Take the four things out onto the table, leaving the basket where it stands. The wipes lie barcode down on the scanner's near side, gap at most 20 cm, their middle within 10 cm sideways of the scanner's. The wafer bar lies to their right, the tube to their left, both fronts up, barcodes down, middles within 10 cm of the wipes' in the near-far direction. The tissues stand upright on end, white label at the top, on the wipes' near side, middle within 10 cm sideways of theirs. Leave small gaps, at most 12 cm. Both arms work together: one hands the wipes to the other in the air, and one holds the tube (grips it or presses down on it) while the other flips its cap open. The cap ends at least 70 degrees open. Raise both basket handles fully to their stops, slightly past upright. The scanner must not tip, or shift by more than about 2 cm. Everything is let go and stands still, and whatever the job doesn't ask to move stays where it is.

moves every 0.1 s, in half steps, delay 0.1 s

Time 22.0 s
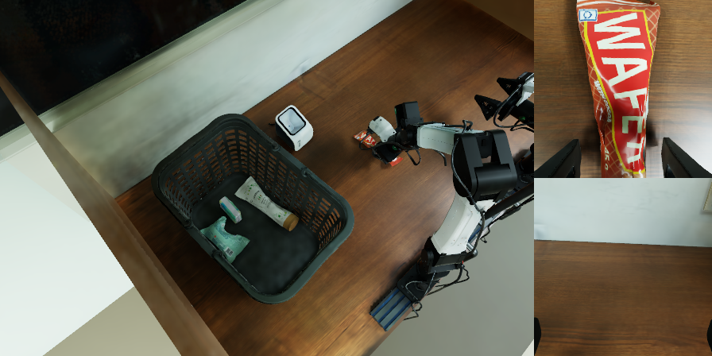C563 R669709436440511579579495560100 L594749403482592535574489566051

L496390469507498501500
L476380469509496502500
L458382472510496500500
L440388479512496501500
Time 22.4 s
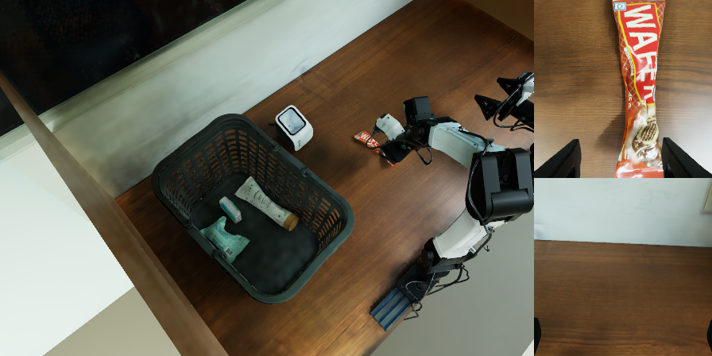C563 R669709436440511579579495560100 L593734394482593532574491567051

L436392481512498501500
L439400483512500501500
L439404483512502501500
L439408483512502501500
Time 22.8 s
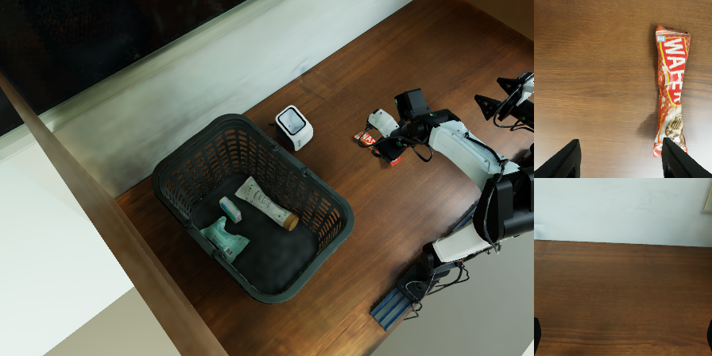C563 R669709436440511579579495560100 L582719387479592532571491570051

L441410482510502503500
L441412482510502503500
L441414482512502504500
L441418482512504504500
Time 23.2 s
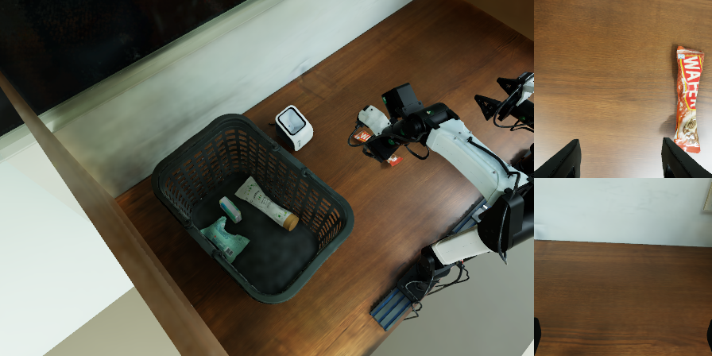C563 R669709436440511579579495560100 L573708382478592532569492572051

L442420480512504504500
L443422479512504504500
L445422480512504504500
L445426480512504504500
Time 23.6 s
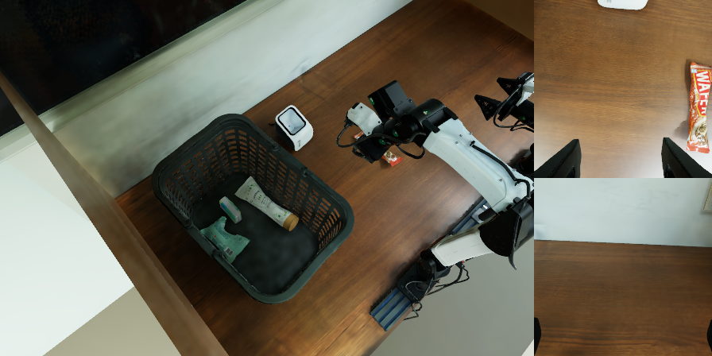C563 R669709436440511579579495560100 L562696375476591534567491573051

L445432483512504504500
L444442481509504502500
L444448481507504501500
L439454481507504501500
